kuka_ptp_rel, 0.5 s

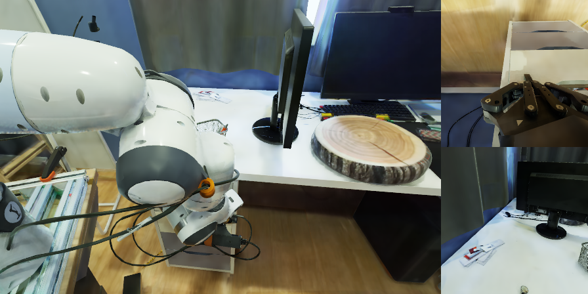R joints -8 96 16 -93 -31 200 -45, 476 219 -270, 21 41 -89, -91 41 -2, 0. Camera 311 -322 500, 23 78 -58, 96 -29 0

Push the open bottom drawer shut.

PTP_REL {A1 -6.68, A2 -7.42, A3 -3.11, A4 -13.22, A5 -3.94, A6 4.83, A7 -1.22}
GRIP(52.0)
